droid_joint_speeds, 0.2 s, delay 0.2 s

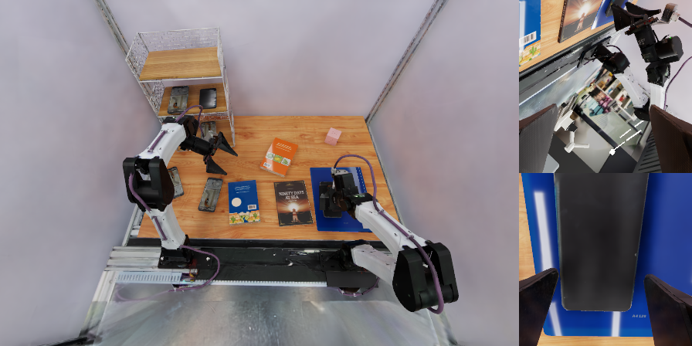R joints 12 63 28 -28 8 10, 220 -289 41, 50 -6 -87, -2 -100 6, 84. L joints -2 110 94 -78 57 -23, 318 143 210, -7 -84 -54, 42 -52 74, 84. Camera -114 11 864, 51 2 -86, 2 -100 -1

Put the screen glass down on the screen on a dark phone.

[-0.01, 0.00, -0.01, 0.01, -0.01, 0.00, 0.00, 0.00, 0.00, 0.00, 0.00, 0.00, 0.00, 0.00]
